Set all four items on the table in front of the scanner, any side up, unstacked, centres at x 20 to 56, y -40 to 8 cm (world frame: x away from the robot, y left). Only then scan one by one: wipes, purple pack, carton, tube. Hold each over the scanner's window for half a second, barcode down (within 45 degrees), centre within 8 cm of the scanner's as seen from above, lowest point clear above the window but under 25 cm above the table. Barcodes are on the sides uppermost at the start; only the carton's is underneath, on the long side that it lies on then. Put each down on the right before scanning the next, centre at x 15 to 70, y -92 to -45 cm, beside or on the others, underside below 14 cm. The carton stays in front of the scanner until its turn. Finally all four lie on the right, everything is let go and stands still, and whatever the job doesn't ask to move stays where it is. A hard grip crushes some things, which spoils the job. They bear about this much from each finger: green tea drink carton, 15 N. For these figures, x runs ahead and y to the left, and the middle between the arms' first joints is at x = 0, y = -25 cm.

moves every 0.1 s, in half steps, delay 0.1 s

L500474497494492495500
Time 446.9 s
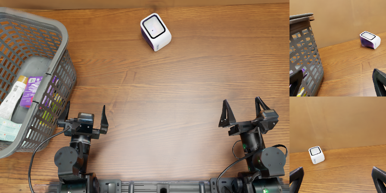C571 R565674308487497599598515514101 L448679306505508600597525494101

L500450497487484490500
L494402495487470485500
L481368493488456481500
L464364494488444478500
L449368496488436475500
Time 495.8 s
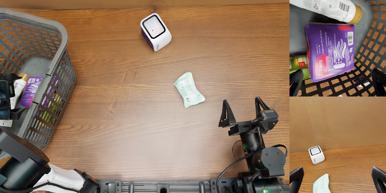C571 R565674308487498599598515514101 L389690320519586547501452588100

L491508492504494496500
L490506493504494496500
L490504493504496496500
L493502493503496497500
L494498495
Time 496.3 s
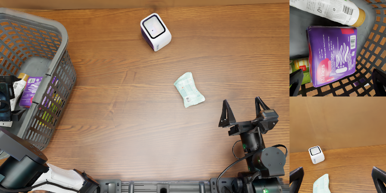C571 R565674308487498599598515514101 L388693319520586548498451587100

L494496495
L494496495
L494496495
L496496496
L499494499
L500494500
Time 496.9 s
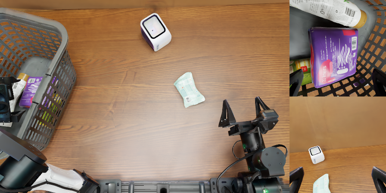C571 R565674308487498599598515514101 L387693319520585549497451587100

L500494500
L500496500
L499496499
L501496499
L500494500
L500494500
L500494500
L500494500
L500494500
L500494500
L500496500
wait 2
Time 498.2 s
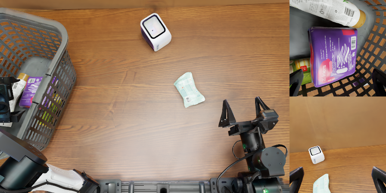C571 R565674308487498599598515514101 L387693318519585549497450587100

hold
L503518500501500499500
L503536500504500498500
L508556497507500496500
L511566494507500496500
L513564498508498494500
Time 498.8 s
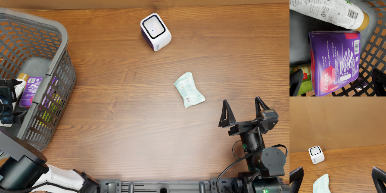C571 R565674308487498599598515514101 L387700319518583553497447585100

L516558504510498493500
L516544512512496490500
L516536521514494488500
L516528526512494487500
L521526525510494487500
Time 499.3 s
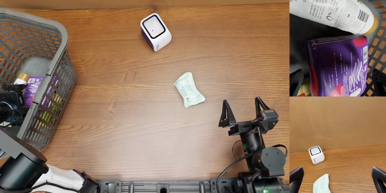C571 R565674308487498599598515514101 L388706321516578561496439579100

L519526518505496486500
L522526515501498487500
L520524519498502490500
L522526518498502490500
L520528519495504490500
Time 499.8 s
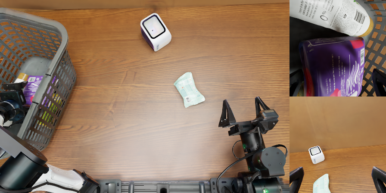C571 R565674308487498599598515514101 L388707324515574566492435575100

L520530519495502490500
L519530518495504490500
L513524515496502493500
L510524512497502494500
L510522512497502494500
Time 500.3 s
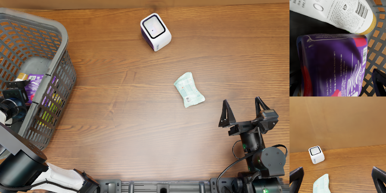C571 R565674308487498599598515514101 L390708326517574566490435575100

L510522510496502496500
L512524508494504495500
L510524507496504496500
L509522508496504496500
L506516505
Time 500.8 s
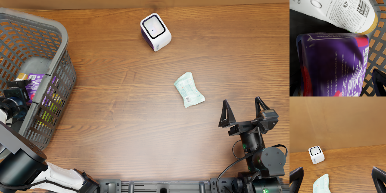C571 R565674308487498599598515514101 L390709327518574565490436576100

L502506504
L497500503
L496498504
L496498504
L497498503
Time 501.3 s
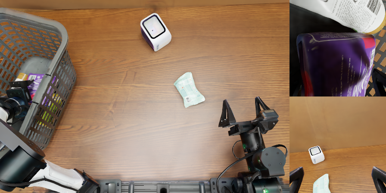C571 R565674308487498599598515514101 L391711327519574564490437577100

hold
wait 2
L499498501500500500494
L500498500500500500494
L500498500500500500488
L500496500500500500488
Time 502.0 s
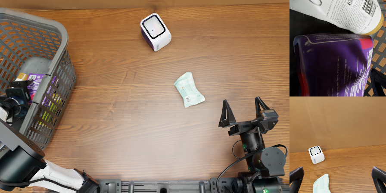C571 R565674308487498599598515514101 L391711328519574564490436576093

L499492499500500500488
L494488500500500500488
L494482500500500500488
L493480499500500500488
L493480499500500500488
